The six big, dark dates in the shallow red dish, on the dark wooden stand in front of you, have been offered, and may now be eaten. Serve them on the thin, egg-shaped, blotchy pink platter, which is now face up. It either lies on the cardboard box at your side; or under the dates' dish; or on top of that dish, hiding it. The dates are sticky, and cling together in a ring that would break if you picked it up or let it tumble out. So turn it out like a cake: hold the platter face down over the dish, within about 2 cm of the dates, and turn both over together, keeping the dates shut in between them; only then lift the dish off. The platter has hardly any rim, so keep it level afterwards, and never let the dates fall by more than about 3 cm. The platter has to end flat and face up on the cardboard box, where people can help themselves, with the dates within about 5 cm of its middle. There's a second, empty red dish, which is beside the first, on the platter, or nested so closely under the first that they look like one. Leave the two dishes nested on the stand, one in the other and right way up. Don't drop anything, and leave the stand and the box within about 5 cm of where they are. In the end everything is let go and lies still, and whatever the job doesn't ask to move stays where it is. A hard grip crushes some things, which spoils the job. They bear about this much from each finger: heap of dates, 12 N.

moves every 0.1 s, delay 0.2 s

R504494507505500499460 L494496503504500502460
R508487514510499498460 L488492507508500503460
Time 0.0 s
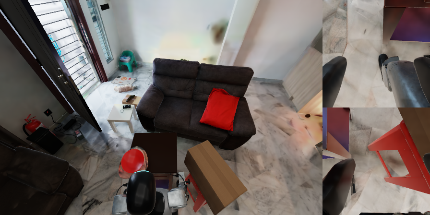C545 R547809337524578558596472498078e529731295 L432819322490585552599509504078e442736287

R515474524517498495460 L479481514515501506460
R518465531522497494477 L474474519519502508473
R518452540527496493489 L471464525522503509486
R518443545529496493500 L469456532524504511495
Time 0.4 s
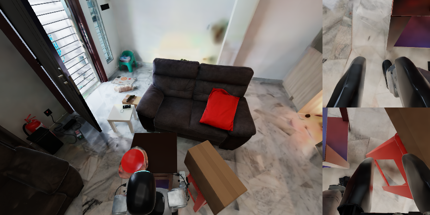C545 R550803343525567569595469496024e530731294 L426815324486577562599515504025e440736284

R511437542529491492500 L469451530524507511500
R506432540528486490500 L469449524522510511500
R499429534525479487500 L471450510518514512500
R494427531524474485500 L472448503515517513500
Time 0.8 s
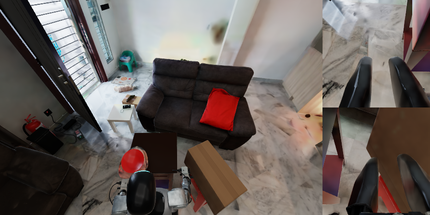C545 R555784357522539589592462494022e534730290 L415800332483557580596527502020e436735277

R487431523519471483500 L474447497511522516500
R481437518515470482500 L477446495508525517500
R466446512511468482500 L486445496505529518500
R457453508510468482500 L492445496502530519500
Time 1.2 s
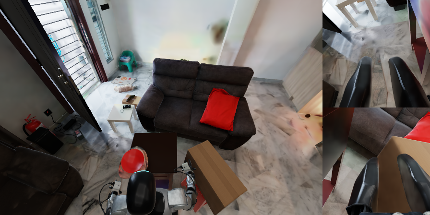C545 R552764364499518598584447511022e540728287 L406786330493546588590542485020e429731269

R449462501508469483500 L497444498501530521500
R444469497507469484500 L503445500500530521500
R440476491506470485500 L506445502500530522500
R438482486505471485500 L509448501500530523500
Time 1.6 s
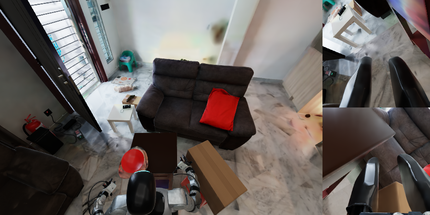C545 R534749365460513590559428537022e546725284 L404767328518549585562562452020e418720261

R437486480505471486500 L513450502501530523500
R437488476506472487500 L516451503501530523500
R438491471506472488500 L522453504502530523500
R439492467507473489500 L526454505504530523500
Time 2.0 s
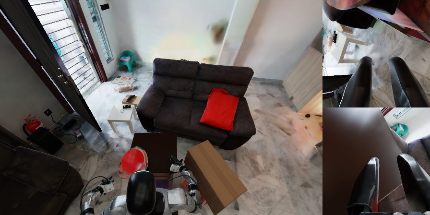C545 R511746358432519571530418550022e547724283 L408752327534559573522571433020e411707258

R445493467507475491500 L530458506506529521500
R451493467507477492500 L531461506507527519500
R461494471506481494500 L528467505506523515500
R467493475506484495500 L524472503506519513500
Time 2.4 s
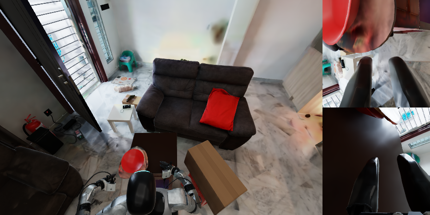C545 R492745346416524548503413550022e546725283 L419739328543567560480572434020e408699258

R475493482505489497500 L518478503505514510500
R482493487504492498500 L514482502505511508500
R491494494502496500500 L507488503504506505500
R496495498 L502492503503503502500
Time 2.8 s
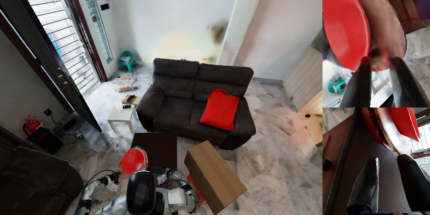C545 R482744337410527535491411545022e545725283 L427733328545571554459570442020e407696259

R499495501 L499494503
R500494502 L498494503
R500494502 L498494504
R500494502 L498494504
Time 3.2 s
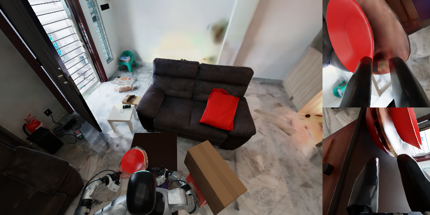C545 R481744336410528533489411545022e544726283 L428732327546571553457570444020e407695260

R500495502 L498495503
R501496503 L499496502
R501497502 L500498501
hold
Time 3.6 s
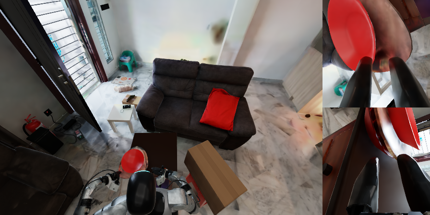C545 R481744337410527533490411544022e544726283 L427731328545571554456571445020e407695260

hold
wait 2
R499501500504499499500 L500500501
R498502501508499499500 L500500502
R497505502514498498500 L500500503
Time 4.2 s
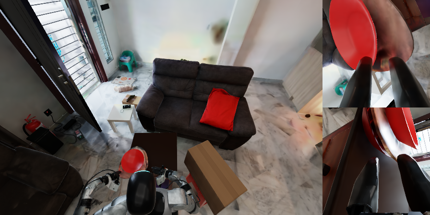C545 R481743337409525534491410543022e544726283 L427731328545570555456571445020e407695260

R496506503517497498500 L500500505
R491508505522496497500 L501502508
R488509506525496497500 L502504511
R483511507519496496500 L504511513
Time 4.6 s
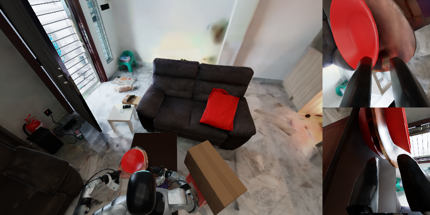C545 R479743338408519536490403524022e542727285 L428730330546570554456571446020e406694262

R479511506513497497500 L506516514
R479509506506498498500 L507519513
R482508506 L507520511
R487507505 L506518508
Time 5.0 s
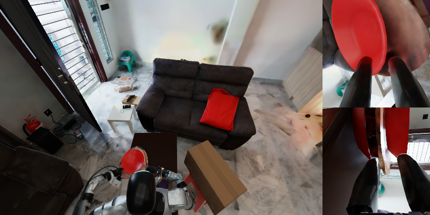C545 R472745341407513535488401505022e538729288 L430733335547569555456572446020e405693267

R489505504 L506515506
R491505502 L504512503
R493504501 L503510502
R495504500 L501508500
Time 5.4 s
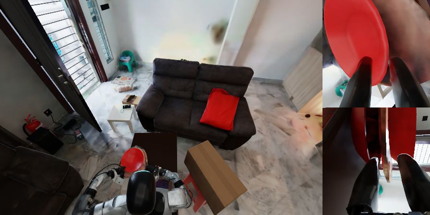C545 R469746343407513535487401504022e535730291 L432737339547569555458572445020e404692271

R497503500 L500505499
R498503500 L499503499500500502481
R498502499 L499501500500500502481
R498502499 L500500501501500502492
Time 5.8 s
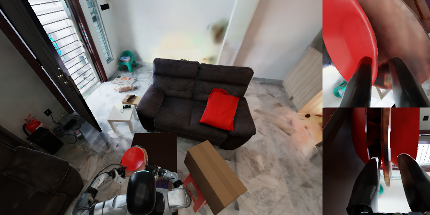C545 R468746343407514535487401504022e535730291 L433739339547570554458572444009e404692272

R498502499
R499502499
hold
hold
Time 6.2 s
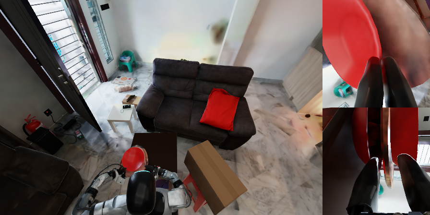C545 R468747343407514535486401504022e535730291 L433739339546570555457571445004e404692272

hold
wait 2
L499500500500500500518
L499500500500500500518
L500500500500500500513
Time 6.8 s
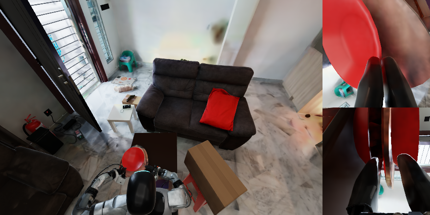C545 R468747343407514535486401504022e534730291 L433739339545570555457571445007e404692272

hold
hold
hold
hold
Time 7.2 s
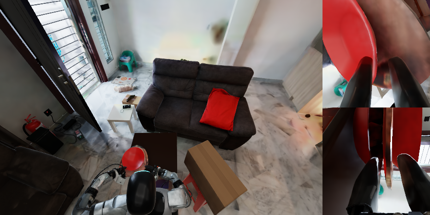C545 R468747343407514535486401504022e534730291 L433739339545570555457571445020e404692272

L501501501
L502503502
L504505503501500499500
L504507504
L504508504501500499500
L503508502
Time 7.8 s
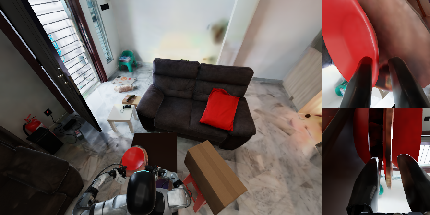C545 R468747343407514535486401504022e534730291 L434740340546569556457572446020e404693273

L501508501500500499500
L501505501
L500503501
hold
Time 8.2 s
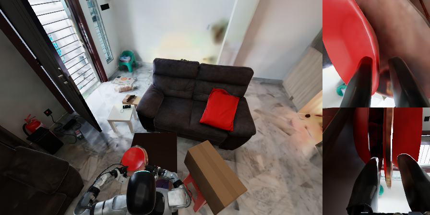C545 R468747343407514535486401504022e534730291 L435742341547568557458573447020e404695274

L500501500500500500481
L500501500500500500481
L500501500500500500492
L499502499499500501495
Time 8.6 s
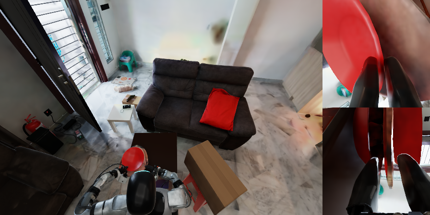C545 R468747343407514535486401504022e534730291 L435742342547567557458574447007e404696274

L499501499499500500495
L499501499499500500495
hold
hold
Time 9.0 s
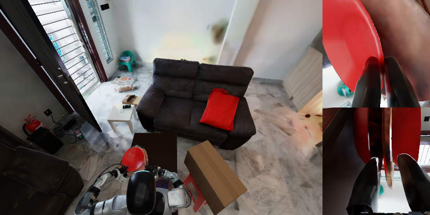C545 R468747343407514535486401504022e534730291 L435742342547567557458574447007e404696274

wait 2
R498500502500500500492 L500497500
R496500503501500500492 L500494500
R493501505501500499495 L500488500499499501495
R492501506 L502482501
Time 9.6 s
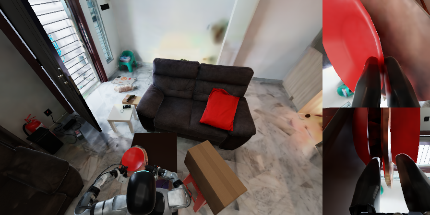C545 R467747343407514535486401504015e534730292 L435742342547568556457573447007e404695274

R490501506 L504477503500499500495
R490502506501500499500 L506474506500499499495
R491503505 L506475507501498499495
R492503504 L506477507501498499495
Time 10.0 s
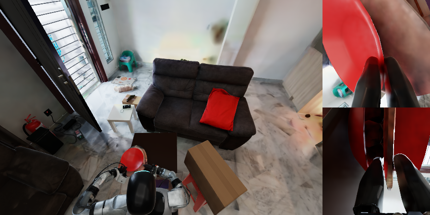C545 R464747345407514535486401503014e532730294 L434738341543573553455569443007e404691274

R494502502 L505482505501498499495
R496502502 L504485505501499499495
R498501501 L504490504
L503493503
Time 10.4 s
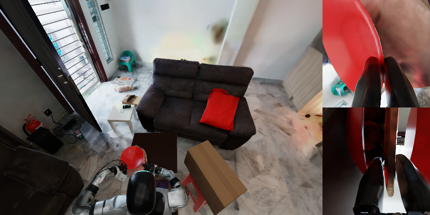C545 R462748347408515535485401502014e530730295 L435733342541574553455567441007e404689275

R499500499500500500485 L503494503
R499500500500500500485 L503494503
R499500500500500500489 L503495503
R499500500500500500489 L503495503
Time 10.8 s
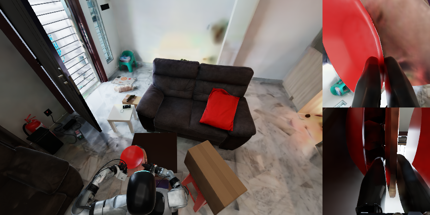C545 R461748347408515535485401502011e530730296 L435732342541574553455567441007e404688275

R499500499500500500489 L503495502
L502496502
L501498501
hold
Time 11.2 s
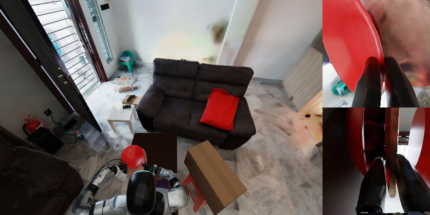C545 R461748347408515535485401502011e530730296 L436731342542573554456569442007e404688275

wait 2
R508494499500501501490 L500500501502499498495
R516489498499503501490 L500500502504498497495
R534486497499507502490 L502499505508497495495
R548487498499510502490 L503498508511497495495
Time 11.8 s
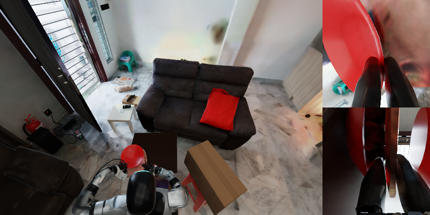C545 R463747346408515536485401503011e532730293 L436731343544570556460571442007e404690274

R561488499500512502490 L510499515513496494495
R566487500501512502490 L517501520512495494495
R569487501502513503490 L526504524508495495495
R570488501502513503490 L530509524503494497495
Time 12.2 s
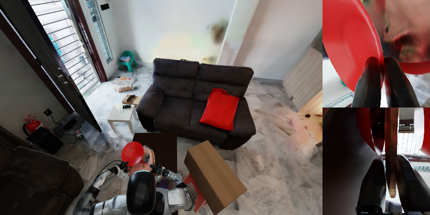C545 R482746344413517547485401508011e541727284 L439728348546556569469583453007e404696275

R571488502502513504490 L533516521497495501495
R573489503502513503490 L534519520494495503495
R575491504502514502490 L533519520493495505495
R576491503502514502490 L533516521494495505495
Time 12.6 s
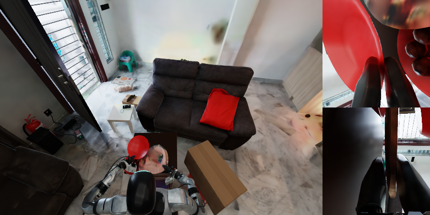C545 R506745344421517559486401510011e551720277 L452729358545552573476586454007e408707286

R573491503502514502490 L531516522494494506495
R570492503502513502490 L531515523494494507495
R560493502502511502490 L530516524494494507495
R553495501501510500490 L530516524494495507495
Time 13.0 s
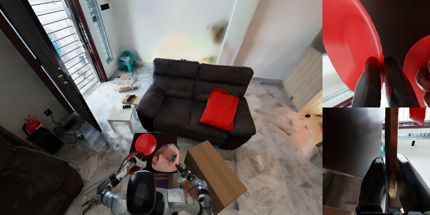C545 R530743344430515570490401511011e557713276 L465734366540559571476581446007e418716301

R541494501502508500490 L530518523494496507495
R533495501502507500490 L527518522495495507495
R522494501502505500490 L524519520496496506495
R514496501501503499490 L521518519496497506495
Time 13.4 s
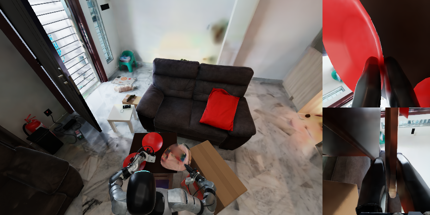C545 R543743345436514575491401511011e559710279 L477740374533567566474574438007e431718312

R508495501 L516518516497498505495
R508496501 L515517513498499504495
R508495501 L511517508
R507495501 L507515507
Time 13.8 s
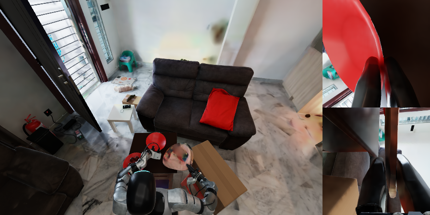C545 R545743344437514576491401511011e559710279 L483748379527573563474569432007e441718317

R506496501 L506510504
R504497502 L504507502
R503498501 L506505501
R501498501 L506506501
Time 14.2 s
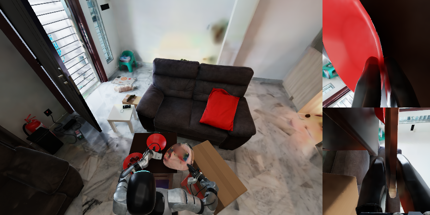C545 R546742344437514577490401511011e560709279 L483754381525573563474568431007e444718317

L505505501
L505503500
L505502499
L505501498
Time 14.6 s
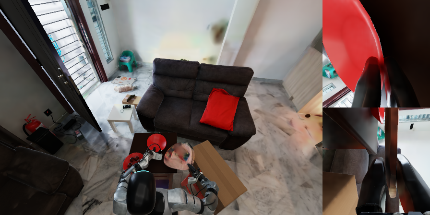C545 R547742345438514577491401510011e560709280 L483756381525572565474569433007e445719317

L505500497
L505500497
L505500497
L505500497
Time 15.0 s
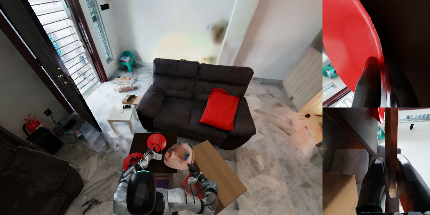C545 R546742345438514577491401510011e560709279 L483756382525572565474570433007e445719317

L505500497
L504500498
L504500498
L503500498
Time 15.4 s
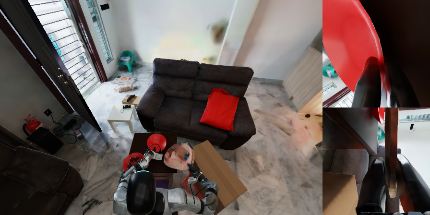C545 R546742345438514577491401510011e560709279 L484756381525572565474570433007e445719317

L502500499
hold
hold
hold
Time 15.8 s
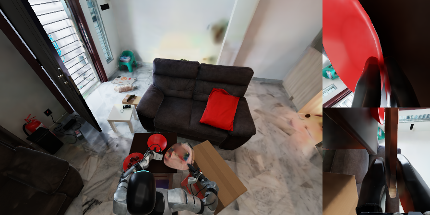C545 R546742345438514577491401510011e560709279 L485756381526572564473569433007e445719317

hold
L500499500499500500514
L500499500499500500514
L499498502500499500510
L496496505502498500500
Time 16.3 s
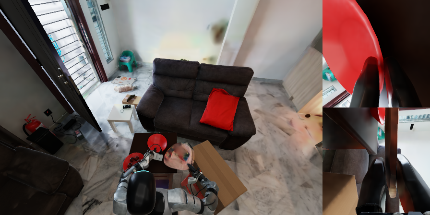C545 R546742345438514577491401510011e560709279 L486757380527574562471567432018e445719317

L495491501
L494486496
L492481489499500500500
L487478486498500501500
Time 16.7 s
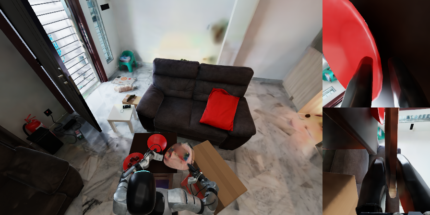C545 R546742345438514577491401510011e560709279 L485755379527574562472568432019e444719316

L479475482497500501500
L474474479497500501500
L467473476498501501500
L466474473498503500500
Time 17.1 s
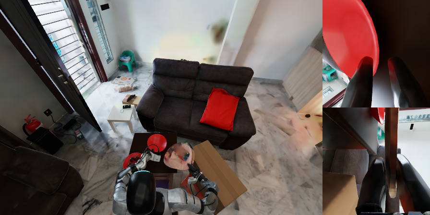C545 R546742345438514577491401510011e560709279 L478748373525577559470564429019e435718314

L463476470499504499500
L464478468500505498500
L463482467501505498500
L465483467502506497500
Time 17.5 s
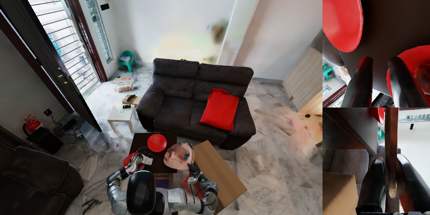C545 R546742345438514577491401510011e560709279 L462742363524579556468561428019e421715306

L466486466503507496500
L467487466505508496500
L470489467506509496500
L472490469507509496500
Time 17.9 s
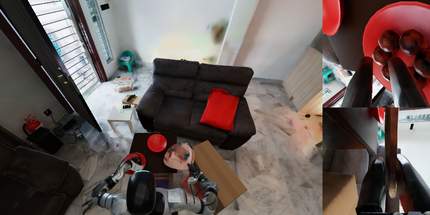C545 R546742345438514577491401510011e560709279 L449740351528579555465561429019e410709291

L476492473508508495500
L479492479509508495500
L481491488510507496500
L480495490510506500500
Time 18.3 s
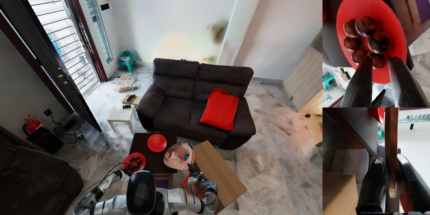C545 R546742345438514577491401510011e560709279 L438743335537576553464564432019e404695271

L482504488506505502500
L485510486503504502500
L489510489501503502500
L492511490
